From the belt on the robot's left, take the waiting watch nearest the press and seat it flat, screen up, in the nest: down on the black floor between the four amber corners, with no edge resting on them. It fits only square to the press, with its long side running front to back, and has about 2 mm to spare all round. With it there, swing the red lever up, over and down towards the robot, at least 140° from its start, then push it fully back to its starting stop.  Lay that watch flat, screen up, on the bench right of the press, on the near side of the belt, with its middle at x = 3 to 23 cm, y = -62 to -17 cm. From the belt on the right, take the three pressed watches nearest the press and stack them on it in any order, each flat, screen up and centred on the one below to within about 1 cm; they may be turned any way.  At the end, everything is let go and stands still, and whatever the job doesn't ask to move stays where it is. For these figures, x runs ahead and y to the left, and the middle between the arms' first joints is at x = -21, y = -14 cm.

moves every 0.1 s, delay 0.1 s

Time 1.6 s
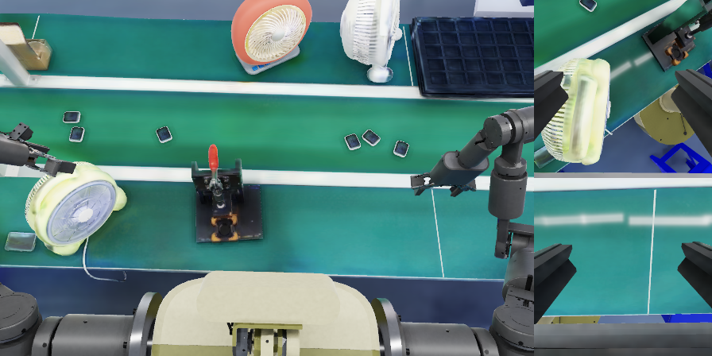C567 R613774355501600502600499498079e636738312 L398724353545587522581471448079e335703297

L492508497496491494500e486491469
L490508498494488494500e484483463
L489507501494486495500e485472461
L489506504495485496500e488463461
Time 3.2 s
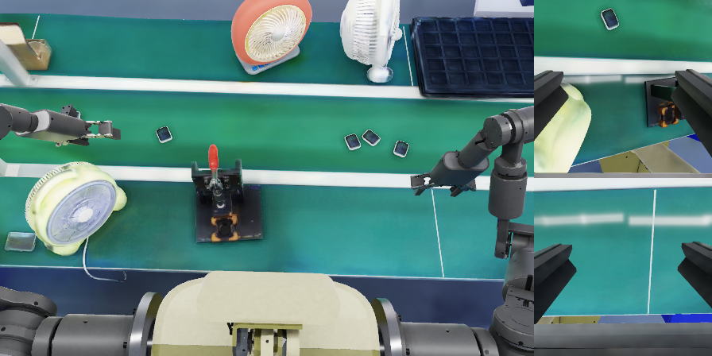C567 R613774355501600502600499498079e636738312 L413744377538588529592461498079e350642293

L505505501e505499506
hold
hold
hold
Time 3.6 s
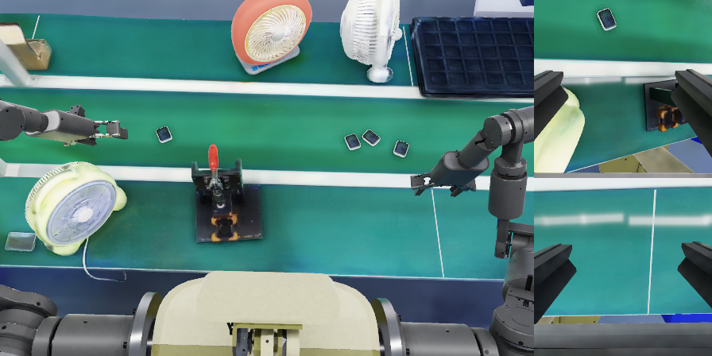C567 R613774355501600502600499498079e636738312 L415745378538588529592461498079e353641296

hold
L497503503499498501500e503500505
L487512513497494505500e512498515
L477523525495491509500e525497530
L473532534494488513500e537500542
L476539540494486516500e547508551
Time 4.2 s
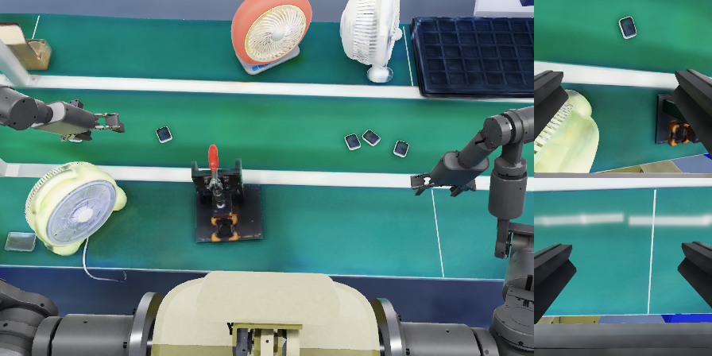C567 R613774355501600502600499498079e636738312 L408752386526592529595470511079e360641304

L487545543496487516500e555518556
L502550543497489515500e562529556
L520554539499491513500e565540551
L537556531500493510500e563547542
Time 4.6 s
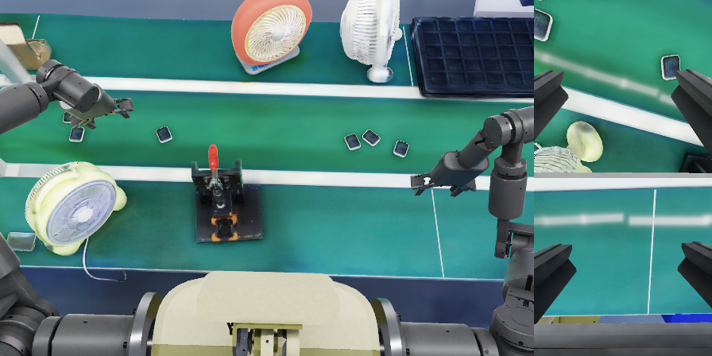C567 R613774355501600502600499498079e636738312 L404770406498596527594493532079e384650326

L548555521500496507500e559549531
L551549512501497503500e550545520
L544540504501499501500e537536511
L527524500e522522505
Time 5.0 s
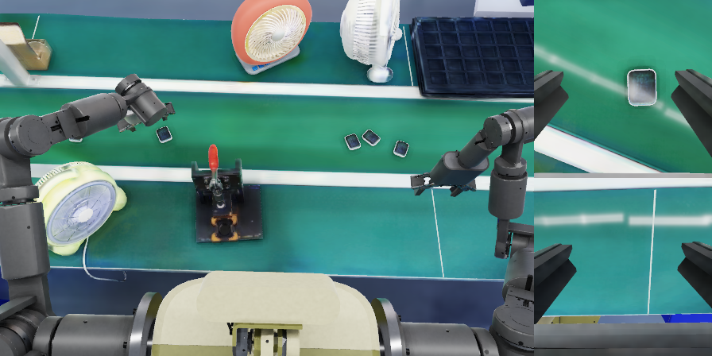C567 R613774355501600502600499498079e636738312 L424792414488595528592500539079e407668338

L510509499e509509502
L502502499
hold
hold
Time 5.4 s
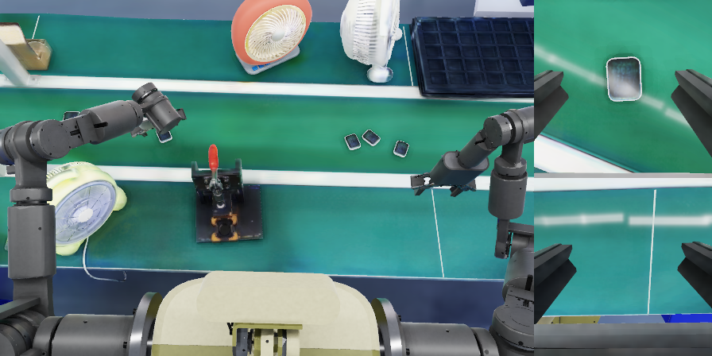C567 R613774355501600502600499498079e636738312 L429796413488595528592500539079e413674339

hold
L501509501500498500500e505509502
L503525502500496500500e512523504
L504528501500496500500e513525503
L502514499e506514501
L501503499
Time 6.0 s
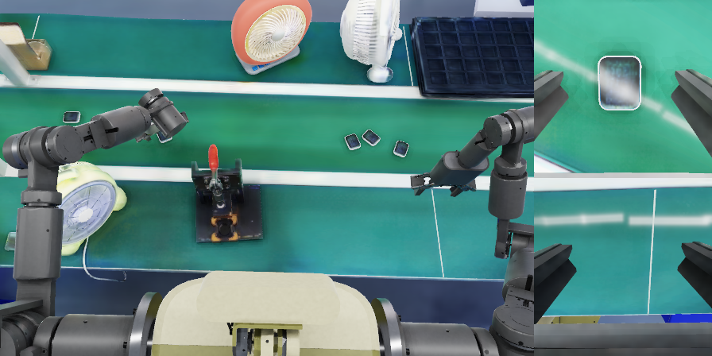C567 R613774355501600502600499498079e636738312 L429804414487595527590500543079e415679340

hold
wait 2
L500500500500500500495
L500500500500500500495
L500500500500500500490
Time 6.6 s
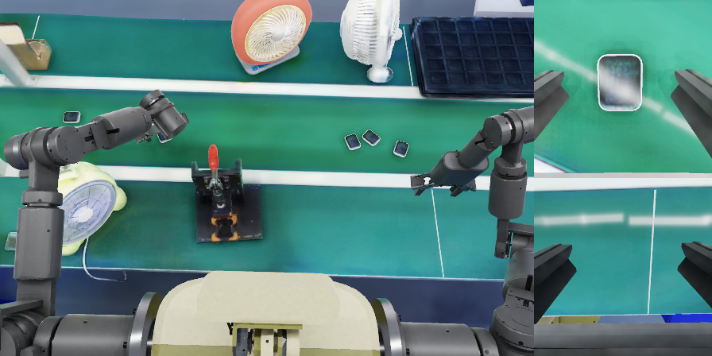C567 R613774355501600502600499498079e636738312 L429805414487595527590500543077e416680340

L500500500500500500490
L500500500500500500490
L500500500500500500490
L500500500500500500490
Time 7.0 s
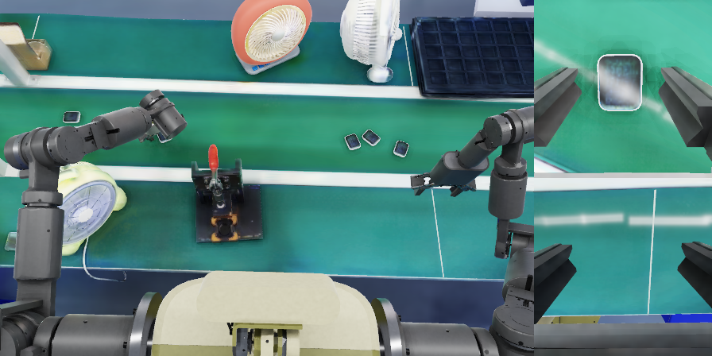C567 R613774355501600502600499498079e636738312 L429805414487595527590500543060e416680340

L499500500500500500490
L500500500500500500490
L501500500500500500490
L500500500500500500490
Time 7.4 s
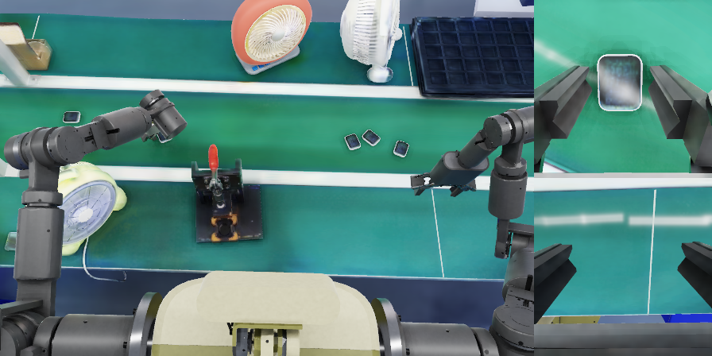C567 R613774355501600502600499498079e636738312 L429805414487595527590500543046e416680340

L500500500500500500490
L500500500500500500490
L500500500500500500490
L500500500500500500495
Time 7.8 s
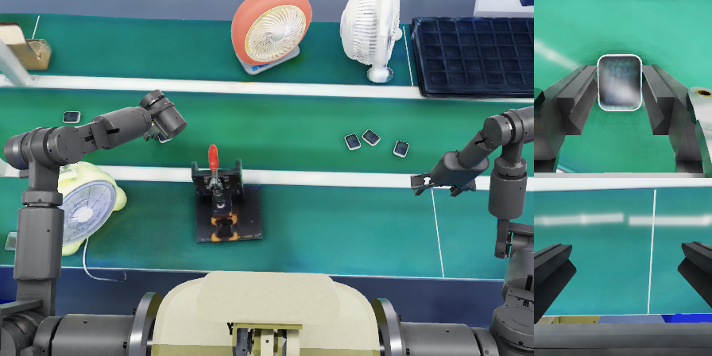C567 R613774355501600502600499498079e636738312 L429804414487595527590500543036e416680340

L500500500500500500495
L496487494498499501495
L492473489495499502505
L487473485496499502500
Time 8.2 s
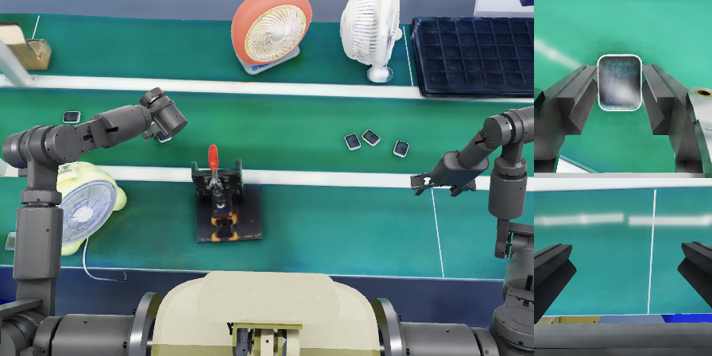C567 R613774355501600502600499498079e636738312 L429801412486596525590502543035e415677340

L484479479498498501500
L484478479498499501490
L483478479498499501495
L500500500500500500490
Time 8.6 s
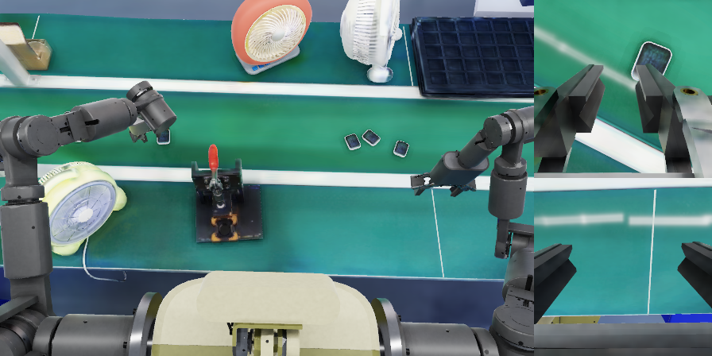C567 R613774355501600502600499498079e636738312 L422790402483596520589506545020e410665337

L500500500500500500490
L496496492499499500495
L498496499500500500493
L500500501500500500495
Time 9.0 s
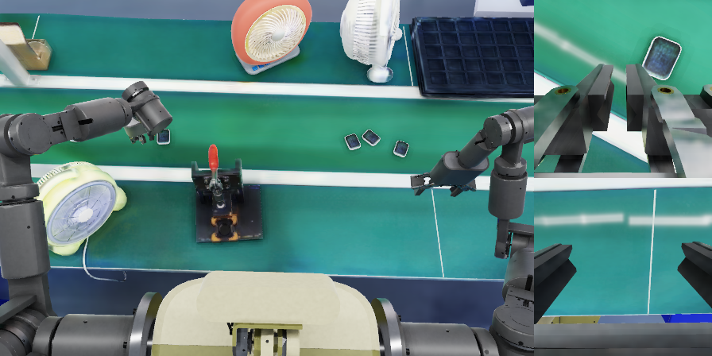C567 R613774355501600502600499498079e636738312 L421790402483596520589506545010e409663337

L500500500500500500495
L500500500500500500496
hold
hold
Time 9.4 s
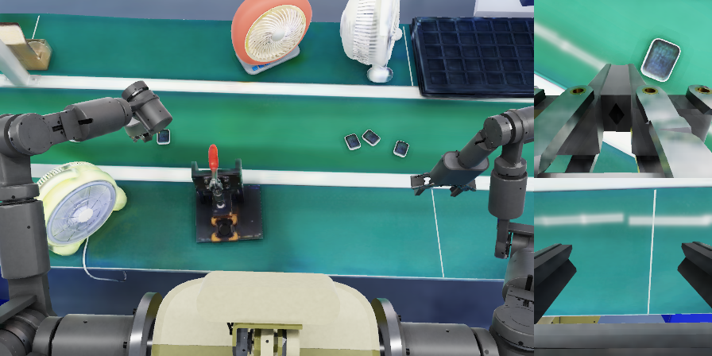C567 R613774355501600502600499498079e636738312 L421790402483596520589506546000e409663337

hold
L500500500500500500540
L500500500500500500540
L500500500500500500540
L500500500500500500531
L500500500500500500517
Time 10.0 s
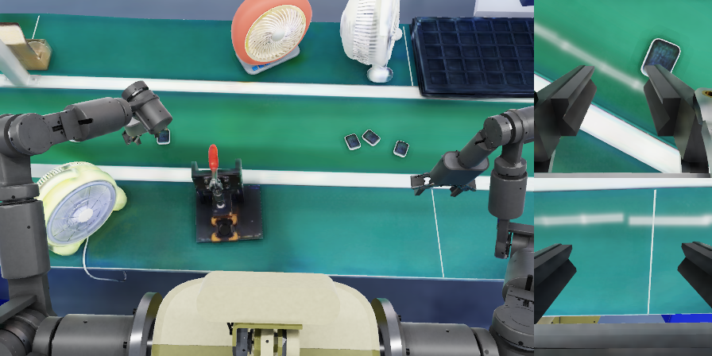C567 R613774355501600502600499498079e636738312 L421790402483596520589506546045e409663337

L500500500500500500509
hold
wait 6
L503502502500504500500e496502501
L510507509501512498500e487511503
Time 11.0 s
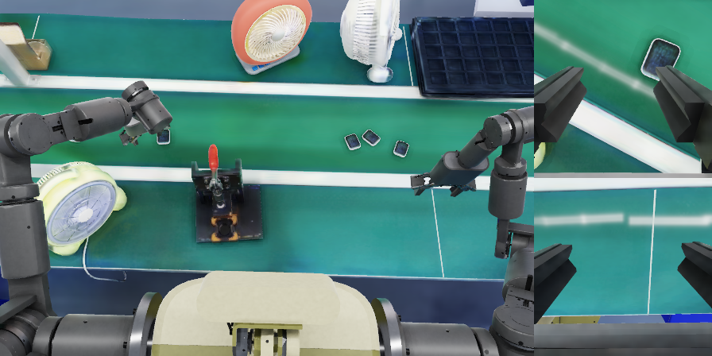C567 R613774355501600502600499498079e636738312 L422790402483596520589506545056e408664337

L516512517503520497500e477520504
L517512521504523497500e473526504
L514510520504520498500e475525502
L507506513503512499500e484517501
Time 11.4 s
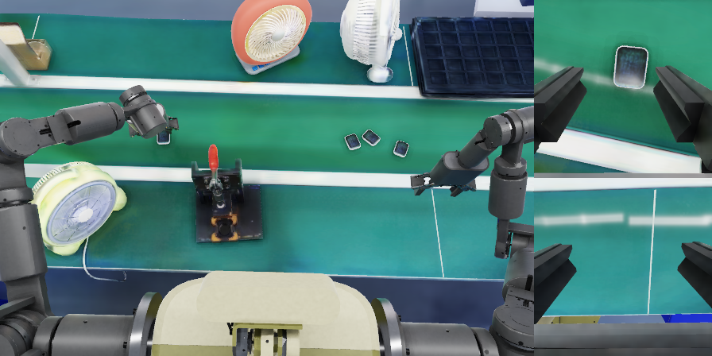C567 R613774355501600502600499498079e636738312 L428794409494596528599502516056e400671338

L502503505502505499500e493506500
hold
hold
hold
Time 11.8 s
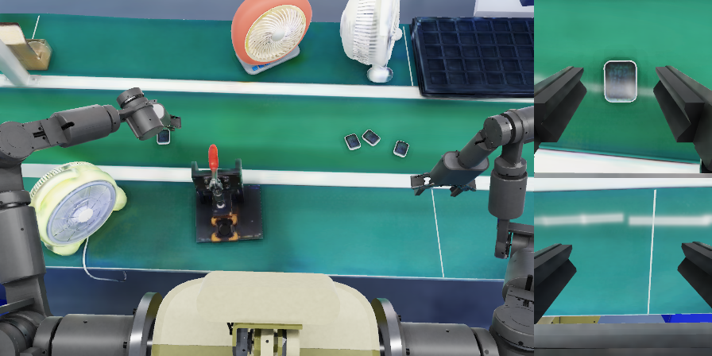C567 R613774355501600502600499498079e636738312 L430795412497595531600500508056e396675339

hold
L500510500e504506502
L500529499e509517504
L500532499e510519504
L500516499e505510502
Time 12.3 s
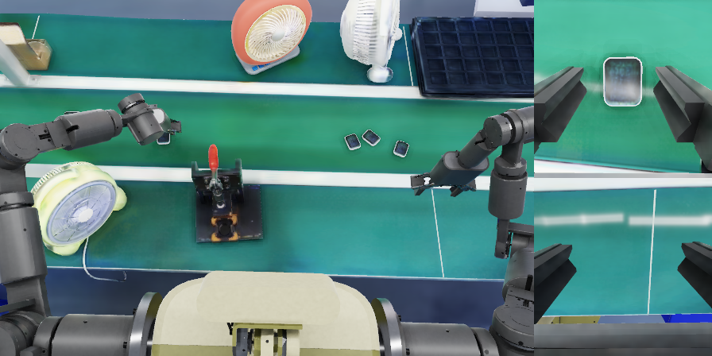C567 R613774355501600502600499498079e636738312 L429802412497595531600500509056e397678339

L500503500
hold
hold
hold
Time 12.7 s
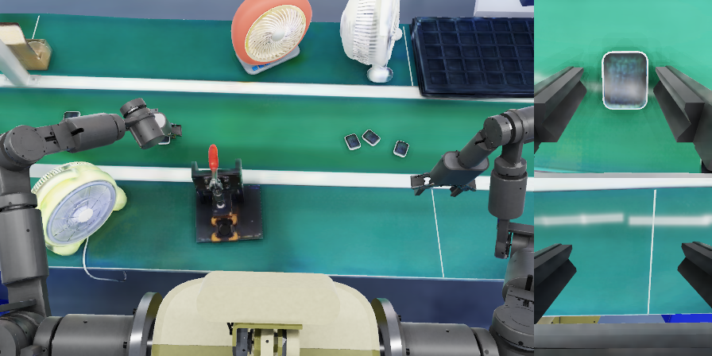C567 R613774355501600502600499498079e636738312 L428805412497595530600500509056e398680340

hold
L502499501500500500495
L505498502500500500495
L503499501500500500495
L501500500500500500490
L500500500500500500490
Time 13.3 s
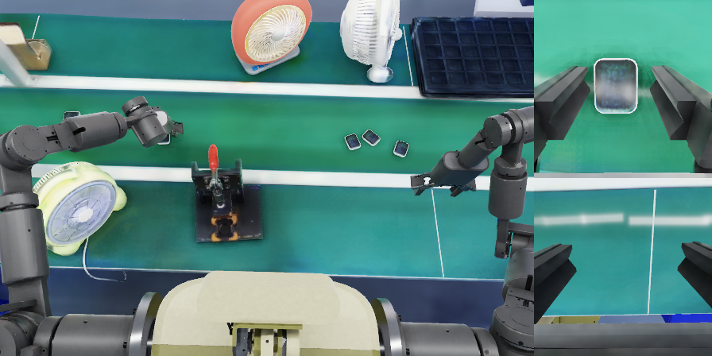C567 R613774355501600502600499498079e636738312 L430804413498595531600499509048e399680340

L500500500500500500490
L500500500500500500490
L500500500500500500495
L500500500500500500490
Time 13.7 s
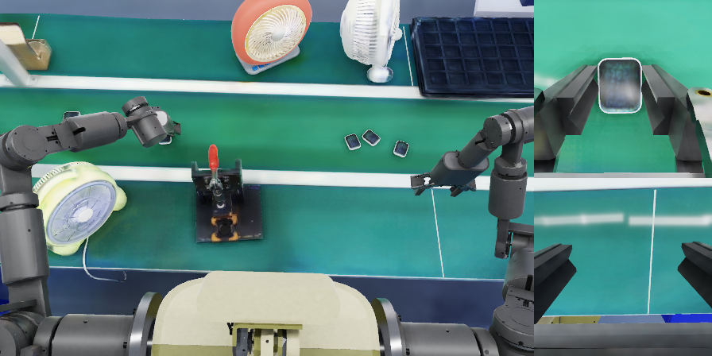C567 R613774355501600502600499498079e636738312 L430804413498595531600499509036e399680340

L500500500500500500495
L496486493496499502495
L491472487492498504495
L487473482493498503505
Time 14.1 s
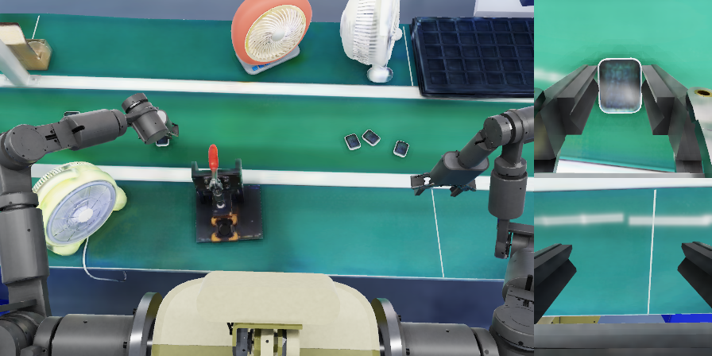C567 R613774355501600502600499498079e636738312 L428801410495596526599503510036e398678339

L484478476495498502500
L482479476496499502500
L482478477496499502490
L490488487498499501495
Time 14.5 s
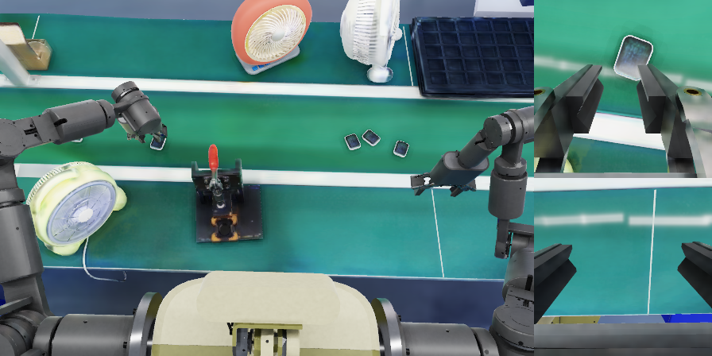C567 R613774355501600502600499498079e636738312 L423790401491598519599507510028e394670337

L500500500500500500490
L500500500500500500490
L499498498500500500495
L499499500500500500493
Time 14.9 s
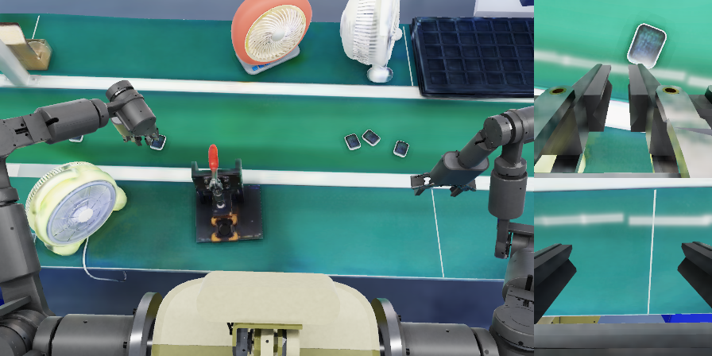C567 R613774355501600502600499498079e636738312 L420789399490598517599508511012e392668336

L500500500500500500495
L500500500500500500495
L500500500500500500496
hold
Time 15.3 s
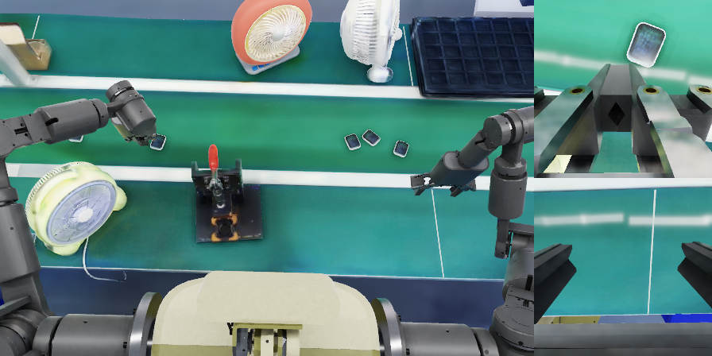C567 R613774355501600502600499498079e636738312 L420789398490598517599508511000e392667336

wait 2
L502502503501503499540
L503504506502506499540
L503505507502507499540
L504505507502508498531
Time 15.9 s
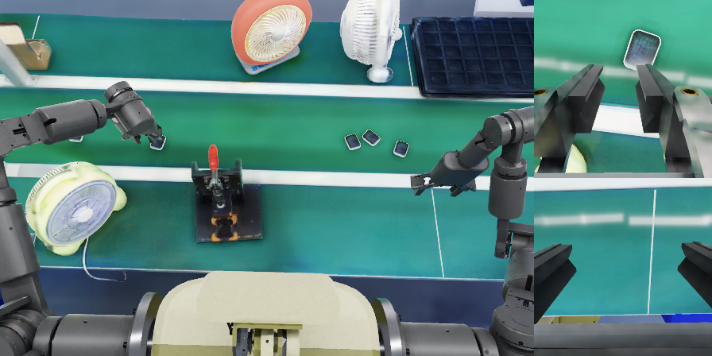C567 R613774355501600502600499498079e636738312 L421789401492598520600507506034e391668336

L503504505502506498517
L503504504502505499509
L503504505502505499500
L503504505502505499500
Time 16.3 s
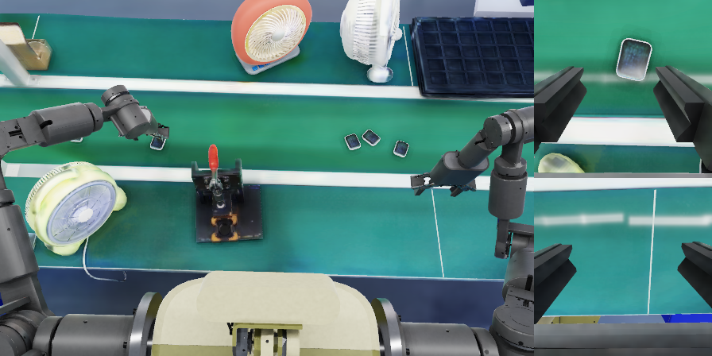C567 R613774355501600502600499498079e636738312 L423791403497597524600504496056e389670336

L502503503501504499500
L501503502501504499500
L502503503501504499500
L502502503501503499500
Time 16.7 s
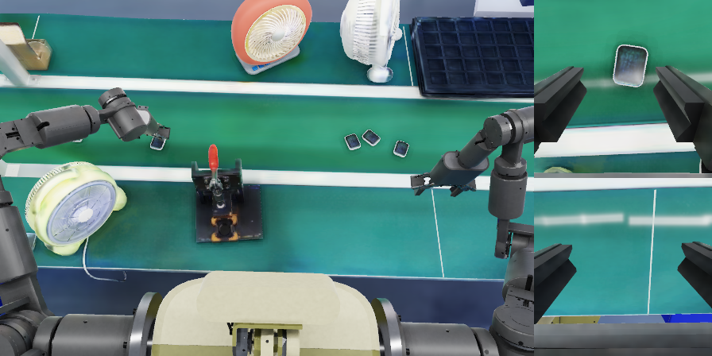C567 R613774355501600502600499498079e636738312 L424792404500597526599503489056e387671336

L502502503501503499500
L501502503501503499500
L501502502501502499500
L501502502501502500500
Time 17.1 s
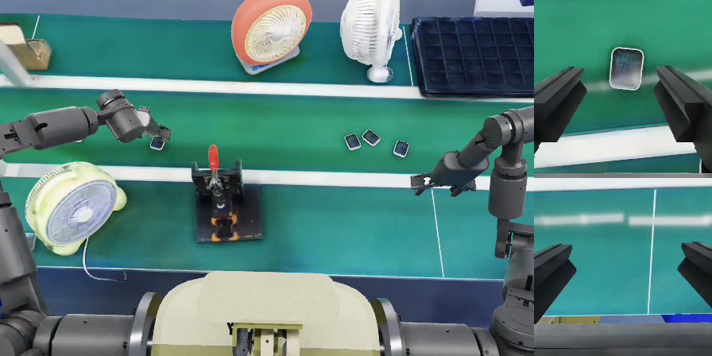C567 R613774355501600502600499498079e636738312 L424793405502596527599502485056e386672336

L501502502501502500500
L501501502501502500500
L501501502501502500500
L501501501500502499500
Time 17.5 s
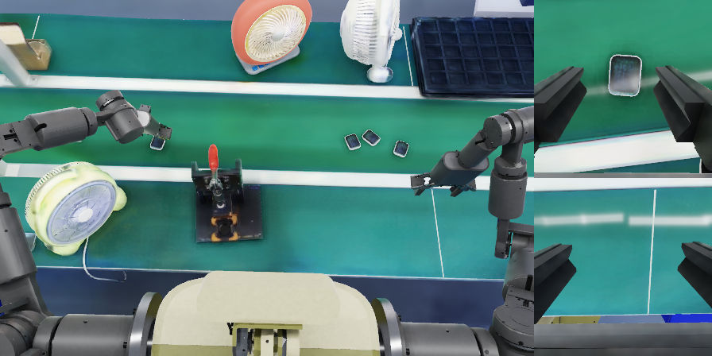C567 R613774355501600502600499498079e636738312 L425793407503596529598502482056e385673336

L501502501500502499500
L501502500
L501501501501501500500
L501501502501502500500
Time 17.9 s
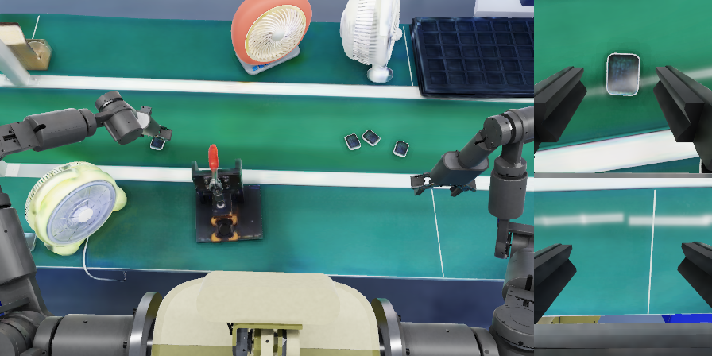C567 R613774355501600502600499498079e636738312 L426794407505596529598501480056e385673336

L501501502500502500500
L501501501500502499500
L501501502
L501502502501502500500
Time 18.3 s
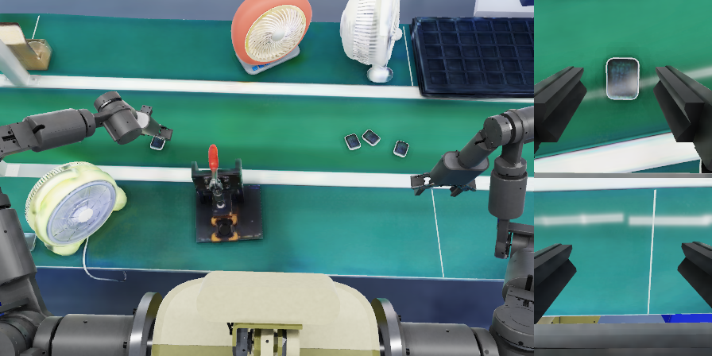C567 R613774355501600502600499498079e636738312 L426795408506596529597501477056e384674336

hold
hold
hold
hold
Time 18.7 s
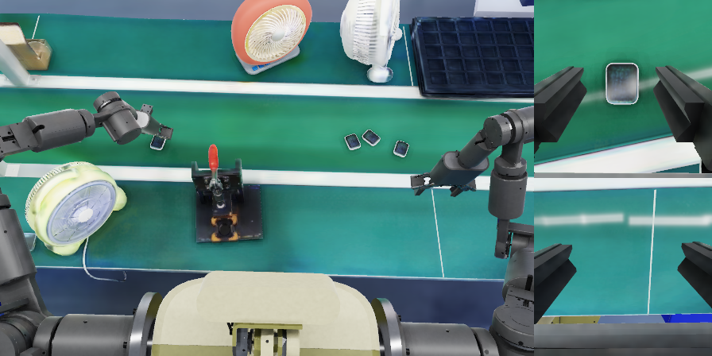C567 R613774355501600502600499498079e636738312 L426795409507595530597501476056e384675336

L500511499e500506501
L500531497e503519504
L500535496500501499500e504520505
L499518498e502510502
L500504499
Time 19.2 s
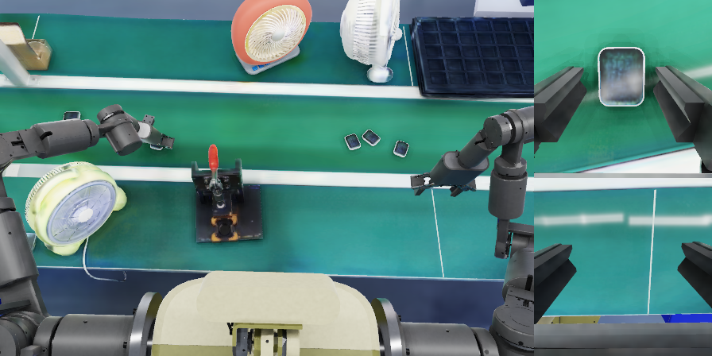C567 R613774355501600502600499498079e636738312 L425806407508595529597500475056e384681337

hold
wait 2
L502498503500500500492
L504496505500500500492
L503497502500500500485
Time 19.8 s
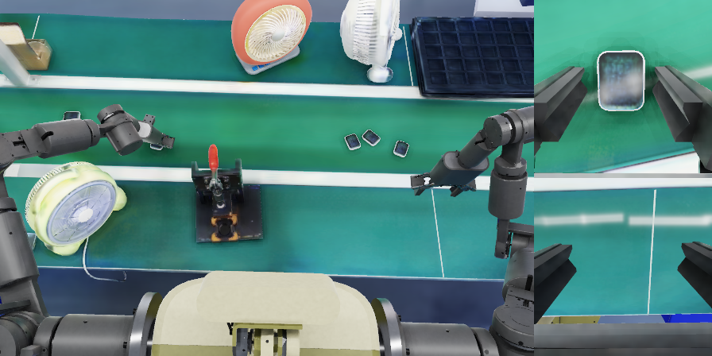C567 R613774355501600502600499498079e636738312 L427805408508595530597499475048e385681337

L501499500500500500485
L500500500500500500485
L500500500500500500485
L500500500500500501492
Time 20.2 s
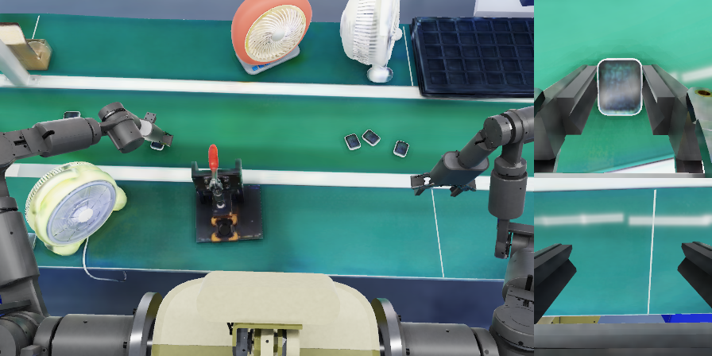C567 R613774355501600502600499498079e636738312 L427805408508595530597499475036e385681337

L500500500500500501492
L500500500500500500492
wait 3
L500499500
L500497500
L500495500
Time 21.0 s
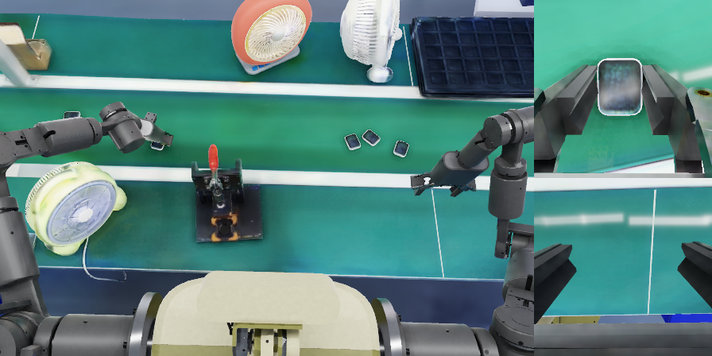C567 R613774355501600502600499498079e636738312 L427805409508595530597500475036e386681337

L500494500
L500497500
hold
hold
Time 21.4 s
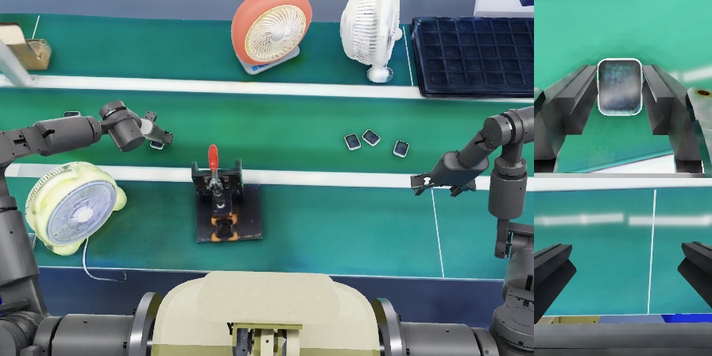C567 R613774355501600502600499498079e636738312 L427803408508595530597500474036e386679337

hold
L500495500
L500490500
L497480494497498502490
L494473487494497503490
L491476480495497503490
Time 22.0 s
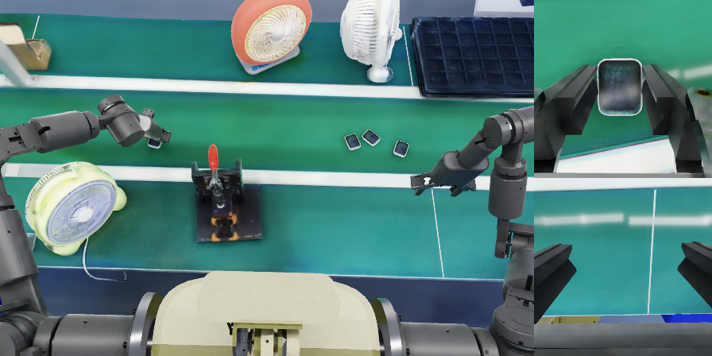C567 R613774355501600502600499498079e636738312 L426796405505597526597502477036e385674336

L488480475496497502490
L487481474496498502490
L487481474497498502490
L493489486
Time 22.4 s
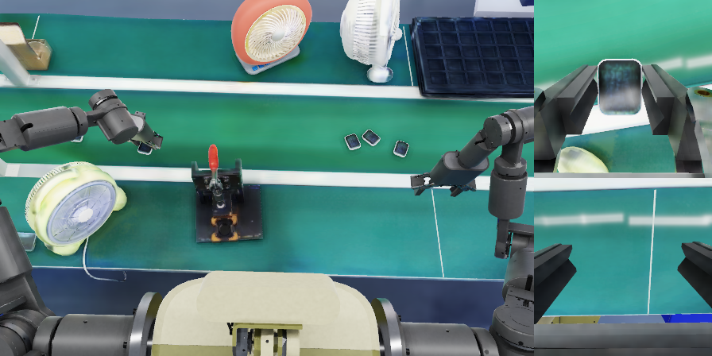C567 R613774355501600502600499498079e636738312 L421787394501598520598503480036e381667333

L498496499
hold
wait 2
L504502494499500501490e502502501
L513507480496500501490e505506504
